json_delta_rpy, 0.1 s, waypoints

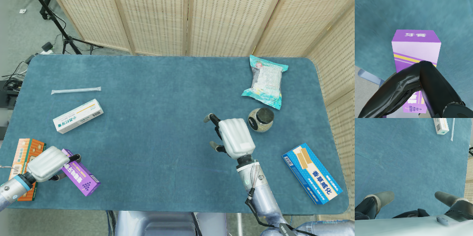R 413 -128 245, 23 58 -78, 84 29 46, 61, tips -8 90 121, -24 143 137, -25 77 86, -40 78 73, -56 70 69. L 317 342 96, -10 -29 -95, 75 -65 12, 50, tips 8 87 120, 26 132 143, 32 71 98, 44 75 81, 57 70 67. Camera 233 -34 850, 35 0 -94, 2 -100 0

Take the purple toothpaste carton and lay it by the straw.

{"right": {"position": {"x": -19.7, "y": -15.4, "z": 10.0}, "rotation": {"roll": -2.4, "pitch": -11.9, "yaw": 5.3}, "grip": 0.65, "thumb": {"thumb_x": 0.1, "thumb_y": 0.3, "thumb_z": -0.3}, "index": {"index_x": 0.0, "index_y": -0.5, "index_z": 0.0}}, "left": {"position": {"x": -11.0, "y": 49.8, "z": -20.0}, "rotation": {"roll": 2.2, "pitch": 3.5, "yaw": -2.0}, "grip": 0.03, "thumb": {"thumb_x": 0.3, "thumb_y": -1.2, "thumb_z": 1.3}}}
